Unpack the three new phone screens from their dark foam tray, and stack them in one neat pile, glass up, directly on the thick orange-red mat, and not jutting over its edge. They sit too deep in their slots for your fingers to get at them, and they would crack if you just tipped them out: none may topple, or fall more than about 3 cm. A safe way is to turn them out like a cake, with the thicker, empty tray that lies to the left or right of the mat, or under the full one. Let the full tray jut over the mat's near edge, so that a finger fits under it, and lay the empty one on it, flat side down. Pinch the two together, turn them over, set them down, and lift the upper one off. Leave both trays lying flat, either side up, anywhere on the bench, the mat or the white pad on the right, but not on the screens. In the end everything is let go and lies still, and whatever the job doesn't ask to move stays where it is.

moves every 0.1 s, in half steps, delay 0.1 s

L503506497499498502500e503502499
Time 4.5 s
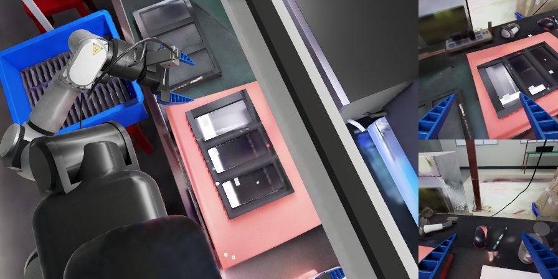C573 R593730230584529547549502413102e478718160 L490732360581559499499500400103e402707307

L514522488496494509500e507510494
L525538476495490513500e515518489
L537538468495488513500e519522484
L540530471497486512500e521522485
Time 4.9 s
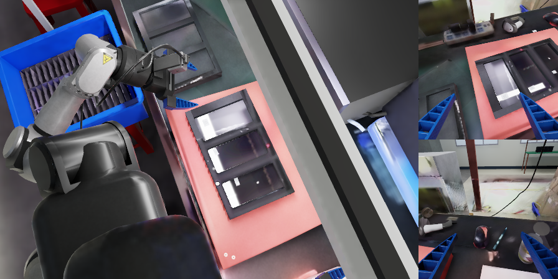C573 R593730230584529547549502413102e478718160 L493737358576565502505497400103e404709306

L538516477499488508500e520520489
L527506483500492504500e515514491
L512502492e507506494
L503500497
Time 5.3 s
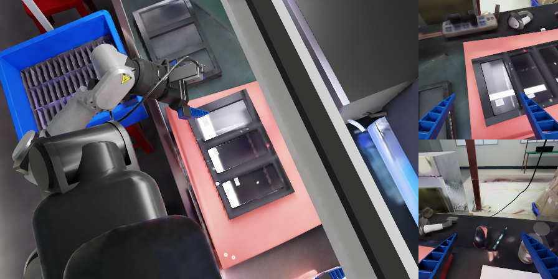C573 R593730230584529547549502413102e478718160 L499741354572569507514496401103e407712304

hold
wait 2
L503504499e501502498
L507516494497496503500e505504498
L514532488493494506500e511508500
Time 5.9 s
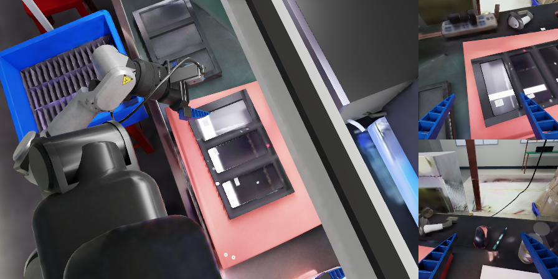C573 R593730230584529547549502413102e478718160 L499742354571570508514496401103e407713303

L520544482494492510500e514510504
L526554478492490514500e517512505
L532556470494490515500e522514505
L536556465495490513500e523514503
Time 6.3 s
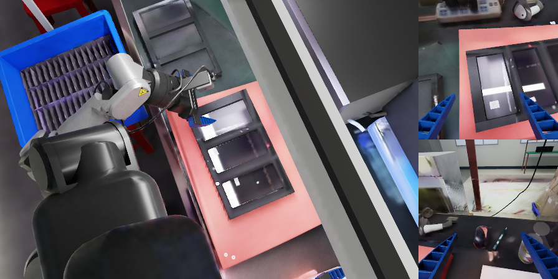C573 R593730230584529547549502413102e478718160 L503752351564576509523493403103e410715304

L538554461497490512500e523514503
L538548461500490511500e524514504
L538540460502492510500e525514502
L539530462504492506500e525514502
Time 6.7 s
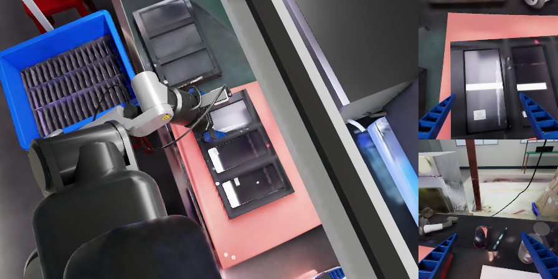C573 R593730230584529547549502413102e478718160 L509762344556582514532495405103e415717304

L538520461505492504500e521512502
L533514466504494500500e517510501
L529506471505496498500e515508500
L522504479e513506501
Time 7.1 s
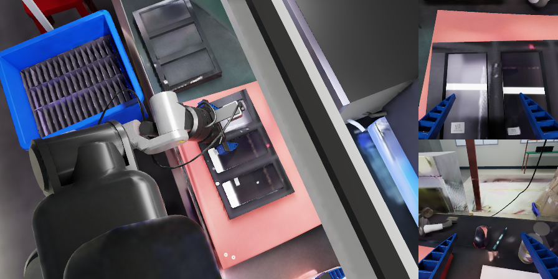C573 R593730230584529547549502413102e478718160 L516766338553582521538499408103e419720304

L515502485503500499500e510504502
L507500494e504502502
hold
hold
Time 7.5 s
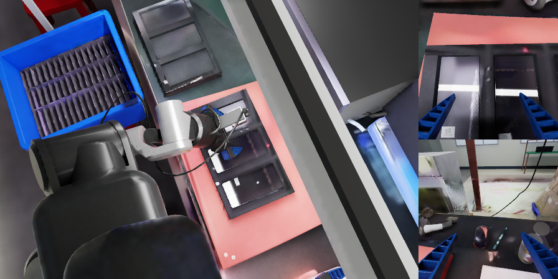C573 R593730230584529547549502413102e478718160 L519767335553582522539500408103e420720304

hold
hold
L500504500500500500460
L500506500500500500460
L499510502499500502468e493492521
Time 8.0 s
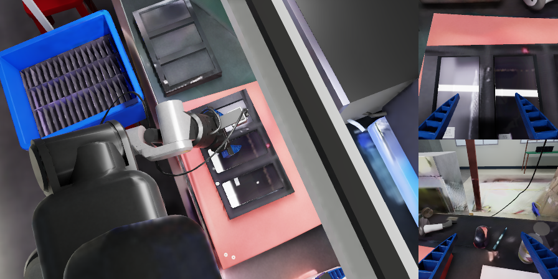C573 R593730230584529547549502413102e478718160 L519767335553582523539500408080e420720304

L499510502499500502487e493490527
L501508503
L500508500
L500508500500502500500
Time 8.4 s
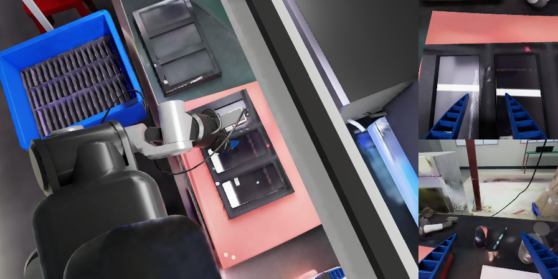C573 R593730230584529547549502413102e478718160 L519768336553582522539500408058e419719307

L500510500
L497510501
L497510501
L498510499e494494510
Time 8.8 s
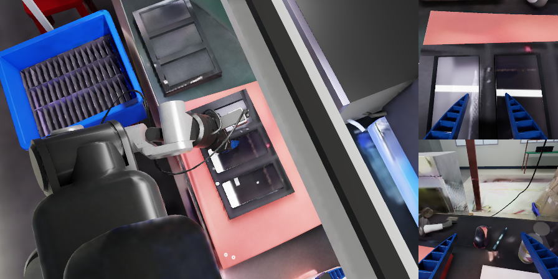C573 R593730230584529547549502413102e478718160 L519770336553582522538500408058e419719308

L496512498e494494510
L497510501
L496508500
L497508501
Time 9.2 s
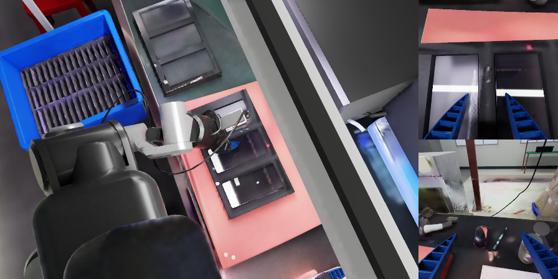C573 R593730230584529547549502413102e478718160 L519771336553582522538500408058e419718309

L497510501
L500500500
L500500500
hold
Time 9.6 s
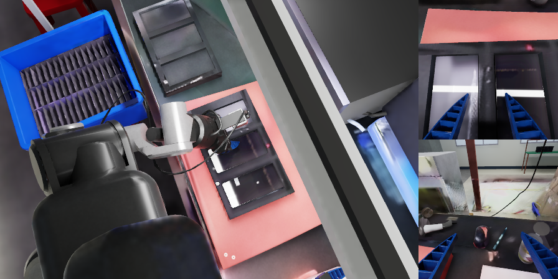C573 R593730230584529547549502413102e478718160 L519771336553582522538500408057e419718309

hold
hold
L500500500501500498460
L500500500501500498460
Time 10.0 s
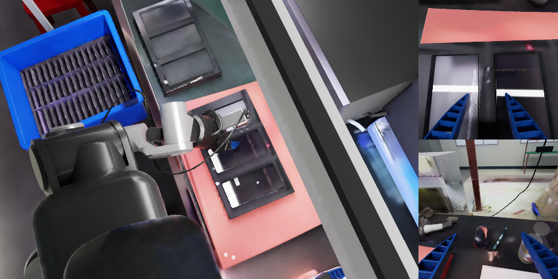C573 R593730230584529547549502413102e478718160 L520771336553582522538500408051e419719309

L496502498500500500460
L498500499500500500476
L487468499500500500478
L476438501500500500478
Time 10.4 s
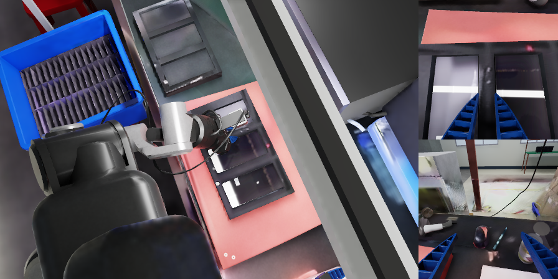C573 R593730230584529547549502413102e478718160 L519770336553582522538500408024e418718309

L467420506501500498478
L460422507
L474454506e471472523
L493482506e487484516
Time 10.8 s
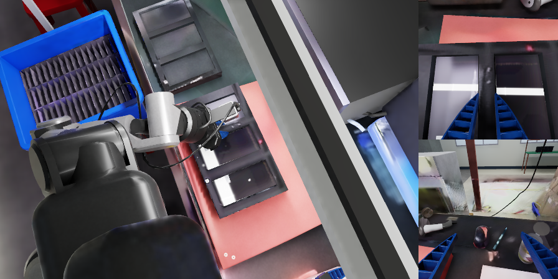C573 R593730230584529547549502413102e478718160 L512758336552582521538500408024e413714312

L502496501
L505494498
L504494500
L504494500
L504496502
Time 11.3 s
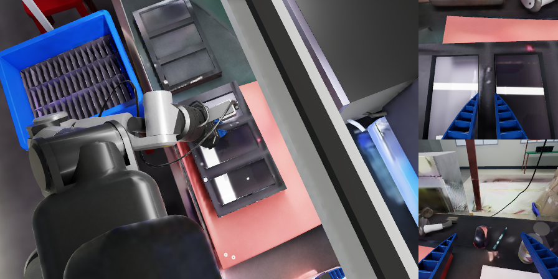C573 R593730230584529547549502413102e478718160 L511757336552582522538500408024e412713314

hold
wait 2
L496504498500502500490e493498495
L482516492497508501490e479492483
L460534488494512504490e463484465
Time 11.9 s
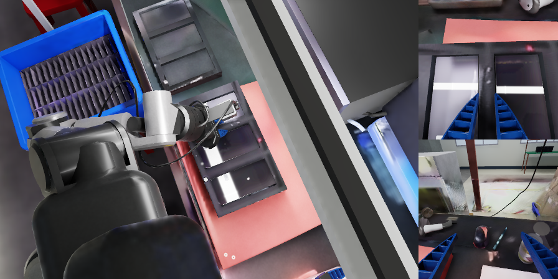C573 R593730230584529547549502413102e478718160 L511757336554582521536500407024e410712313

L438544492493514506490e450474453
L425544497494514504490e441464443
L415538506497508501490e441456439
L412530513500504500490e445452438
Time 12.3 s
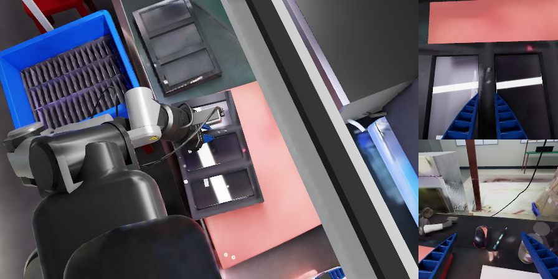C573 R593730230584529547549502413102e478718160 L500764334555583512524497403024e401707304

L416522519502502501490e456454445
L430514523504498500490e466460456
L453508515e479472472
L477506503e490488487
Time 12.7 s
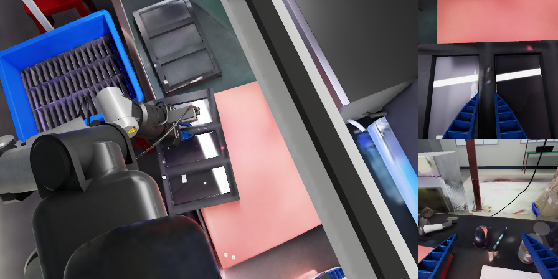C573 R593730230584529547549502413102e478718160 L486767338556582512522499403024e393699294

L493502501
L496502500
L496502500
L496504498
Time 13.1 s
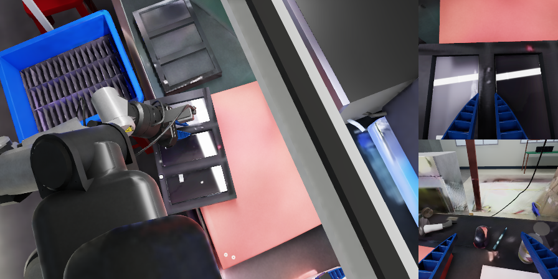C573 R593730230584529547549502413102e478718160 L485767338556582513523499403024e392697293

L496504498
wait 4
L500502500
L500506500502498501490
L500508500
L502506501
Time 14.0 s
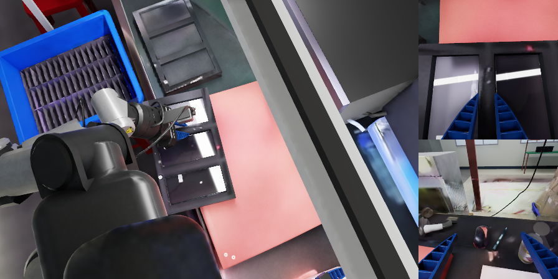C573 R593730230584529547549502413102e478718160 L484768338555582514524500403024e392698292

L501506503500498500490
L502506501
L503506499e496494509
L502506501e495492513
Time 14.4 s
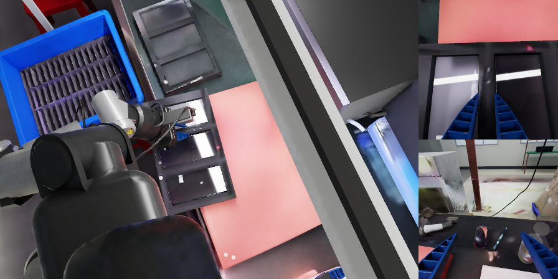C573 R593730230584529547549502413102e478718160 L484769338555582514525500403024e393698292

L500508500
L500506500
L502504501
L502506501
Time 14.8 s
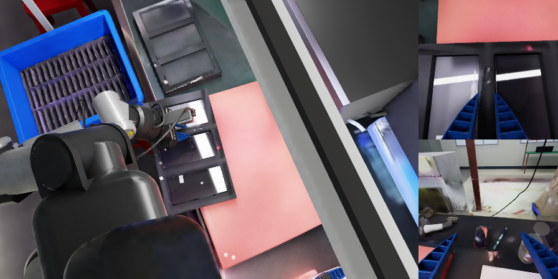C573 R593730230584529547549502413102e478718160 L484771338555582514525500403024e392698293

L502508501
L500500500
L500500500
hold
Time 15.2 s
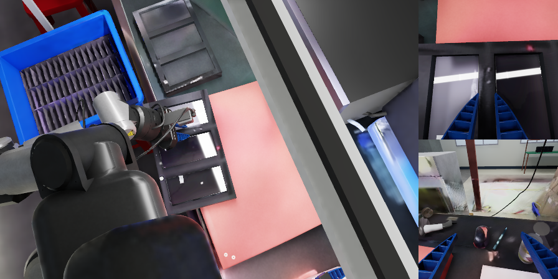C573 R593730230584529547549502413102e478718160 L484771338555582514525500403024e392698293

hold
L500500500500500500534
L500500500500500500534
L500500500500500500527
L500500500500500500508
hold
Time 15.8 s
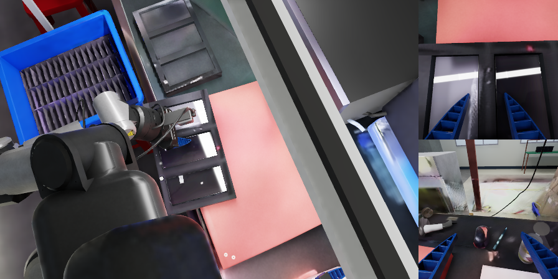C573 R593730230584529547549502413102e478718160 L484771338555582514525500403055e392697293

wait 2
L496462516
L491424533
L487406553
L484410560
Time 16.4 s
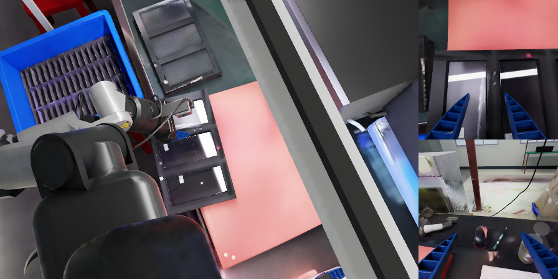C573 R593730230584529547549502413102e478718160 L483761342556582514525499403056e390694297

L489448541
L496484516
hold
hold
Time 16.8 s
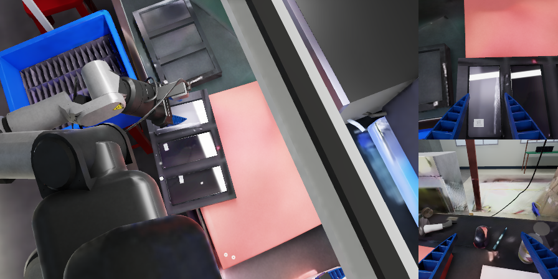C573 R593730230584529547549502413102e478718160 L482752348556582514525500403056e388688304

hold
L498502504e501500503
L494508515e504506506
L491516531e507512509
L489522547502500501500e512518514
L486528561e517524518
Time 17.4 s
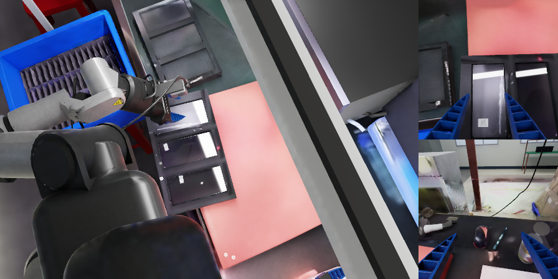C573 R593730230584529547549502413102e478718160 L480755352555582514524500403056e389689305

L484530571e520526519
L483532577503498497500e523528523
L483532584502496494500e525530523
L480532585500496494500e531532526
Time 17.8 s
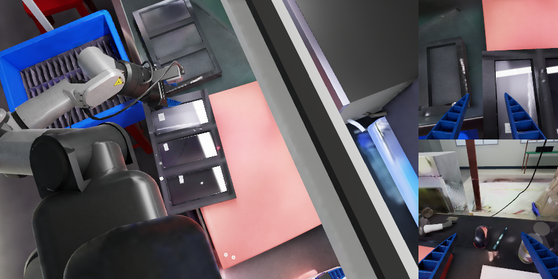C573 R593730230584529547549502413102e478718160 L476761366556582515524502403056e393695309

L483530588502496490500e534534527
L485528585503494488500e534532527
L485526583504492486500e536530528
L488522577502492484500e538528529
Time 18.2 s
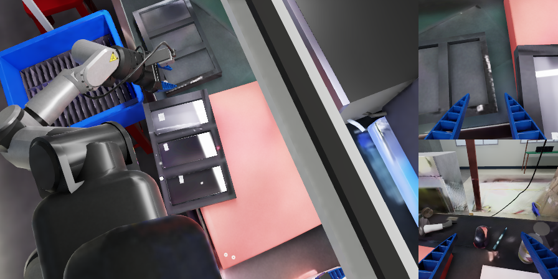C573 R593730230584529547549502413102e478718160 L472768383561578518526502404056e399701314

L490522572502492484500e540526529
L493520564502492484500e539524527
L494518556502490484500e538520524
L495518548504490484500e535518521
